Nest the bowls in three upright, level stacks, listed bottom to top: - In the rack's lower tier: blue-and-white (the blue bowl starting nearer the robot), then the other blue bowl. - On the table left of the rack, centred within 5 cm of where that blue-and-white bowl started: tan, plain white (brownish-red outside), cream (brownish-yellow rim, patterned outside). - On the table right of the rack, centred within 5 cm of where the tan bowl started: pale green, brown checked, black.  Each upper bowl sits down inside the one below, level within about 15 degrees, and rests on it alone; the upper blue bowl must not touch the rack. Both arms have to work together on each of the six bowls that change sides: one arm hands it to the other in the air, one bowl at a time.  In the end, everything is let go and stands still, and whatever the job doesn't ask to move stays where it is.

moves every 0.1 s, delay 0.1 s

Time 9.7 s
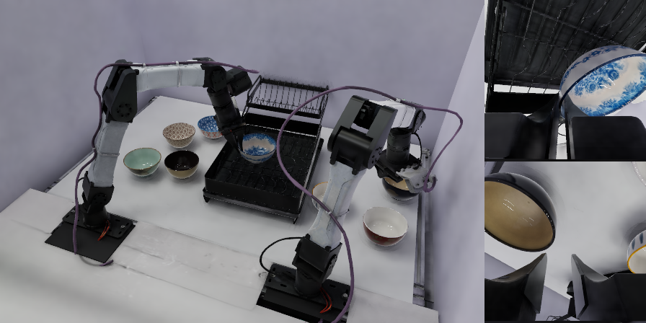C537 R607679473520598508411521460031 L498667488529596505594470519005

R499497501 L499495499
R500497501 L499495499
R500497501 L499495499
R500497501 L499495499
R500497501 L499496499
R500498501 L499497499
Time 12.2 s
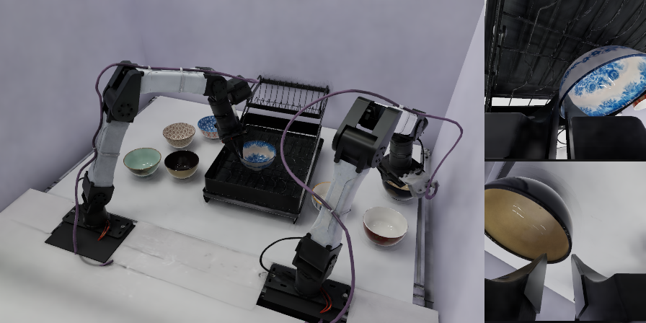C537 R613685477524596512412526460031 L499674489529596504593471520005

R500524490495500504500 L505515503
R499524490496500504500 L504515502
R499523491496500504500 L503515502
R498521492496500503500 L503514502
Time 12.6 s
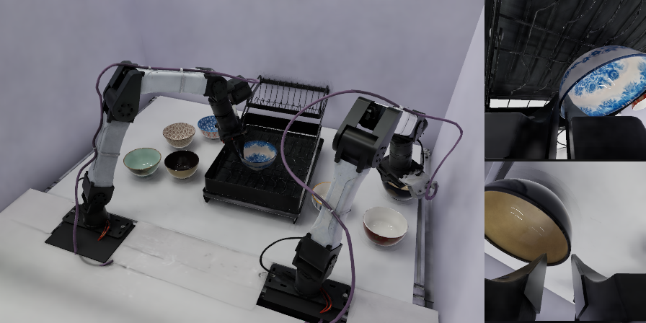C537 R612687476523597512412525460031 L499675489530595504593470520005

R499514494497500502500 L501510501
R500506497 L501504501
hold
hold
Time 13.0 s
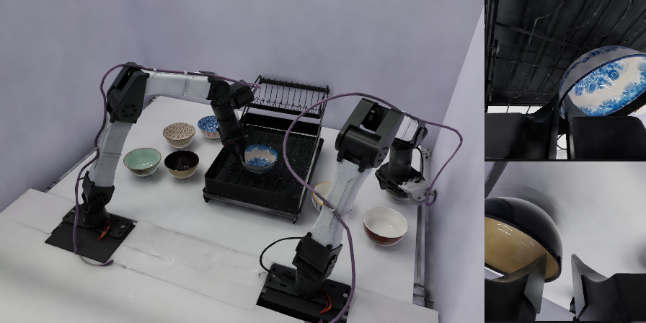C537 R612692474520598508411522459031 L500678490529596503594471520005

hold
hold
hold
R499499500500500500469 L499499500500500500526
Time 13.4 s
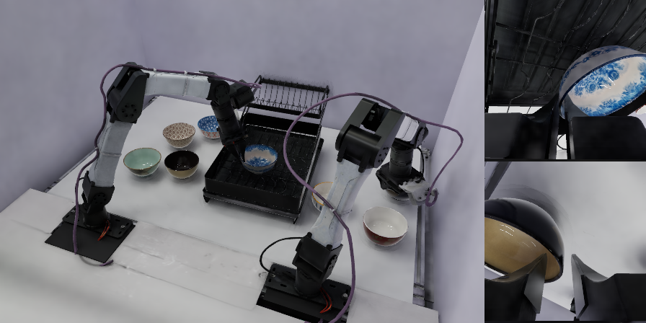C537 R613692474520598509411522459031 L500678490529596503594471519005

R499499500500500500469 L499499500500500500526
R499499500500500500482 L499499500500500500523
R500498500500500499494 L498499499
R500498501500500499494 L498500499
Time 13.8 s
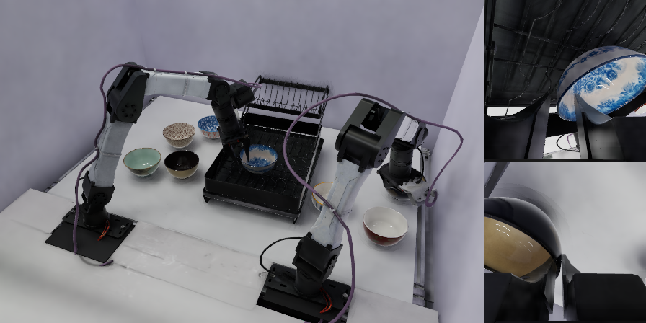C537 R612692474520598508411522459007 L500678490529596504594471519030

R500498500500500500494 L498500499
L498500499
R493487498497498502494 L490492496498500503500
R486477496495497504494 L483486492497501506500
R473458503495487503494 L477469492498501506500
R464440514498478500494 L476452495501502504500
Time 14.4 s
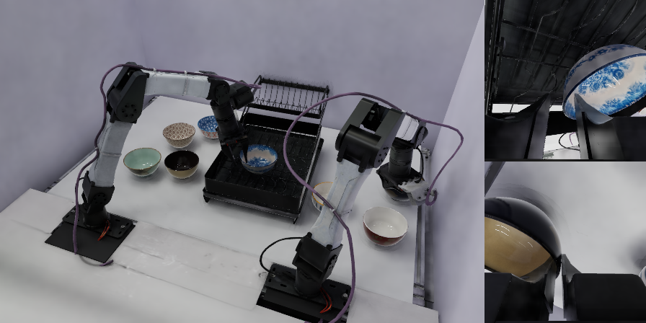C537 R610691472516599505411517457007 L498678489526597502595475519030

R456432524503468496494 L474442501507505500500
R451429527507463493494 L470438504511508498500
R446432521509461493494 L465442505514510499500
R444436517509461493494 L462446506516510500500
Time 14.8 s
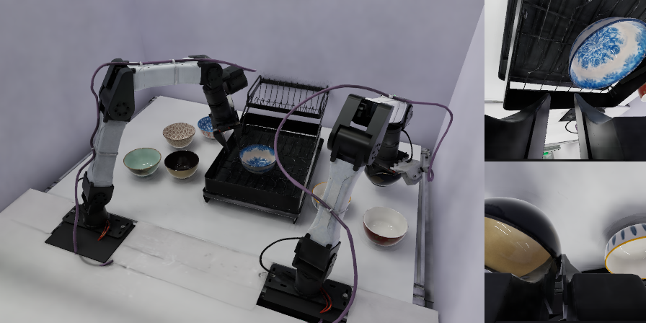C537 R597680477514599506427514433007 L492664488527596504595473513030

R442443514509462494494 L460452505517510501500
R439447513509462494494 L459454503517509501500
R436451513509463494494 L466460503514506500500
R434453512509463495494 L474467503511503499500
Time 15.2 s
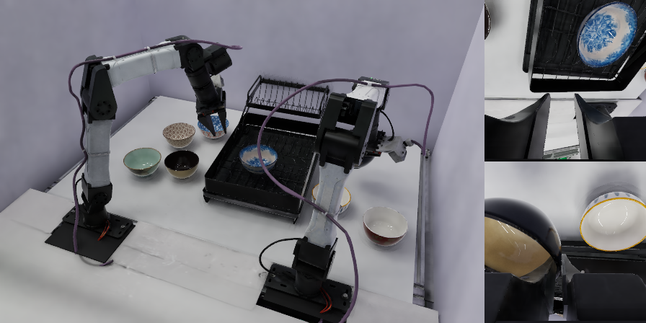C537 R579668480515598513458519411007 L482650489530594515595469500030

R432458513510463495494 L484480504508501500500
R432460513510463496494 L492490504505500500500
R432463515512462496494 L495494504504500501500
R432465516513461496494 L497494504503499500500
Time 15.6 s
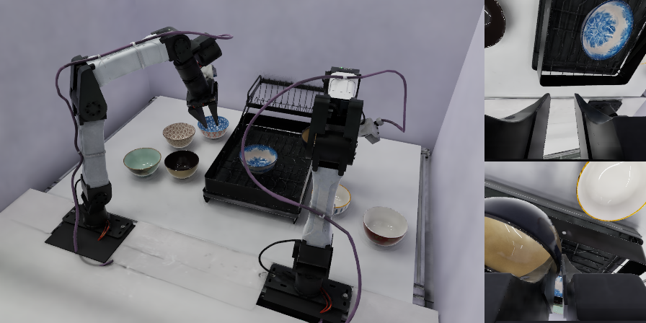C537 R557663483512597520494520402007 L478644489532593519595468496030

R432468517514461496494 L497494504503499500500
R433469517515460497494 L497494504503499500500
R433470518516460498494 L497494504503499500500
R434470519517459498494 L498494503
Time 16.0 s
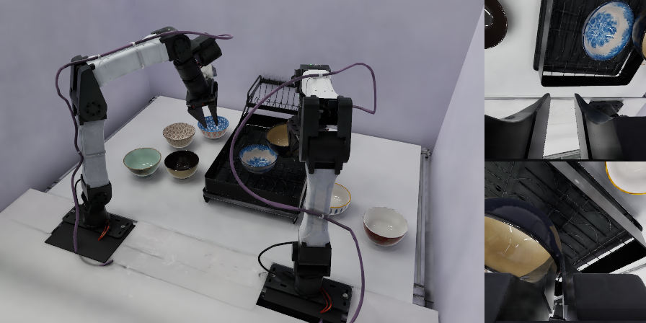C537 R536662483507597524533520408007 L477644489531593520595469495030

R431473518517459499494 L499496502
R429476516516459501494 L499497501
R431483510512465504494
R435490502506471506494
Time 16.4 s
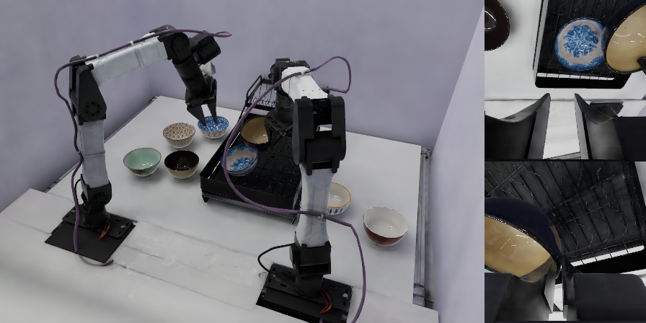C537 R524658486505594534561525424007 L477643490531592522595469495030

R451496495501479507494
R467500491497485506494
R479502490495490505494
R483503491495492505494
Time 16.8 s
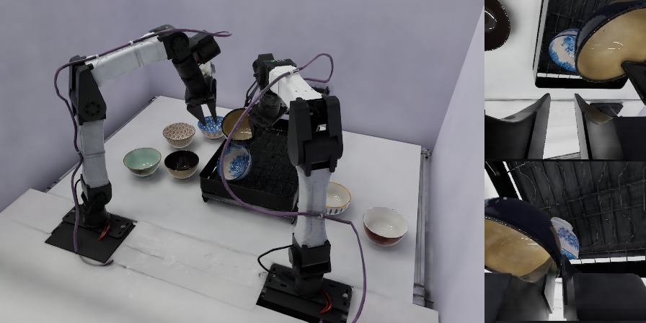C537 R511654489497590544574531440007 L477643490531592522595469495030

R483503491494492505494
R483503491494493505494
R483503491495493505494
R485503490495494505494
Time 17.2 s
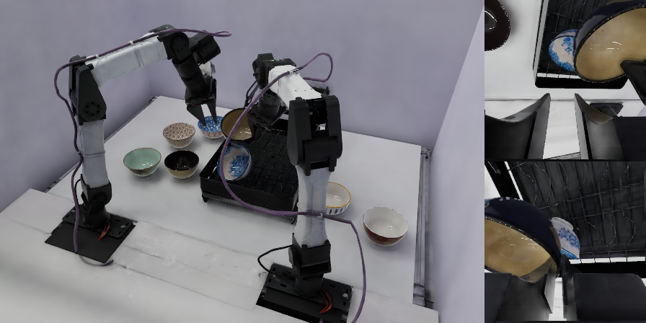C537 R511654490496590543575531442007 L477643490531592522595469495030

R487503490495495504494
R490503491496497504494
R495503493496498502494
R501504495
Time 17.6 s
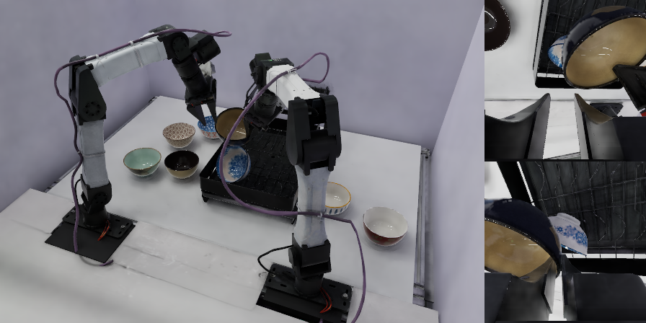C537 R506654489489590542576534445007 L477643490531592522595469495030

R504504496498501499494
R506504497498502497494
R507504498499502497494
R508502502500503497494
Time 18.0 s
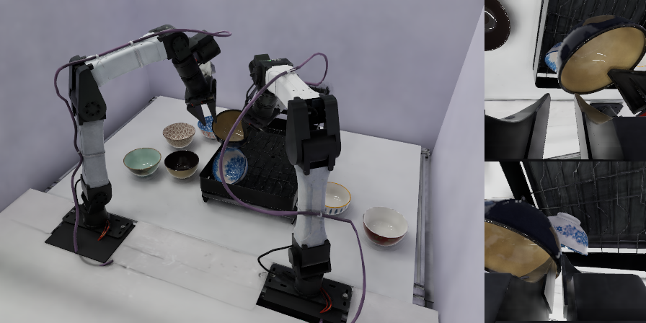C537 R505655487486591539577535446007 L477643490531592522595469495030

R508502503501503497494
R508502502501503497494
R507501502501502497494
R507501502501502497494
R506501502501502498494
R506501502501502498494 L502505506504499502500
R505501502 L503510513508498504500
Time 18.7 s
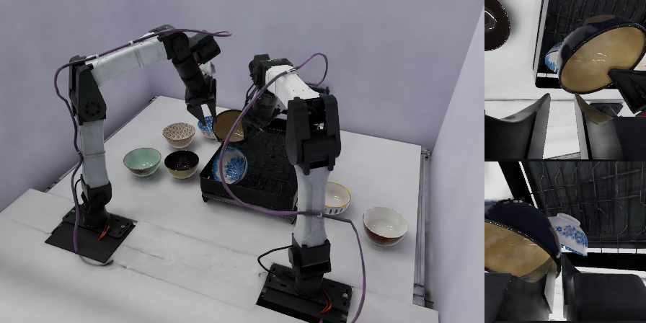C537 R505655487487591538577534446007 L477643490531592522595469495030

R505501502 L506518515510498505500
R505501502 L510526516510498507500
R504500501 L508531509505499507500
R503499499 L506532504501500507500
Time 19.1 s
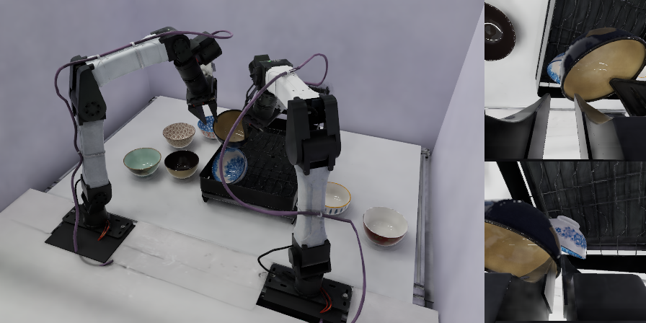C537 R505655488488591539576534445007 L477645493529591529596471495030

R501499498 L504528503499500506500
R500499498 L504523502499500505500
R497497498 L504519502500500504500
R492492503502498504494 L503518501500500504500
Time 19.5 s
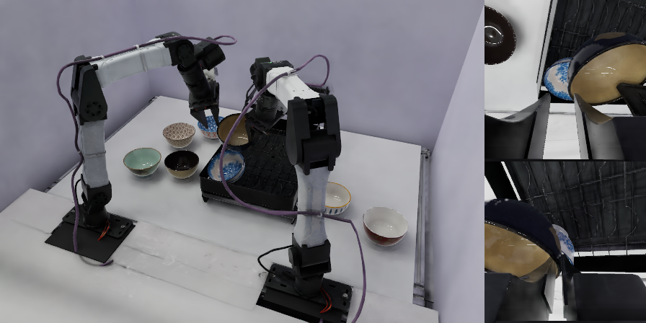C537 R509658486494593536577528442007 L478648494527592530596473495030

R489490506504498505494 L502518501500500504500
R489490506504498505494 L502517501500500504500
R489490506504498505494 L502514501500500504500
R490490506504498505494 L503510500
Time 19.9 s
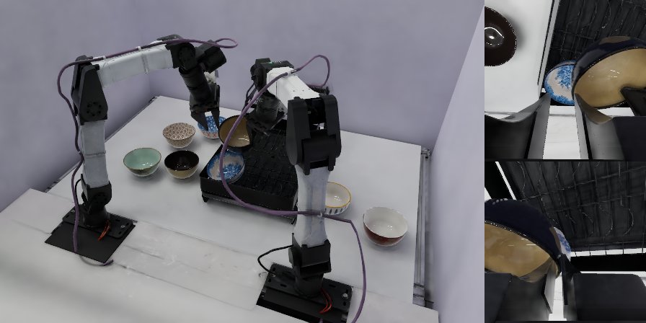C537 R509658486494593536577527442007 L478650494525592530597475495030

R490491505503498505494 L501505500
R491491505503498504494
R493491506503499503494
R496493506504500501494
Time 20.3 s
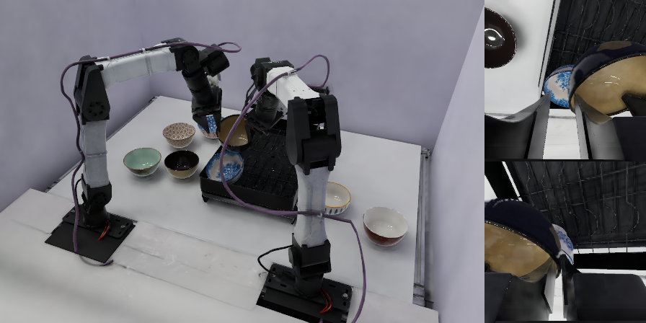C537 R507657485491593536577530443007 L479652494524592530597477495030

R499495506503501500494
R502498506503502499494
R505498507503502499494
R505498507503502499494
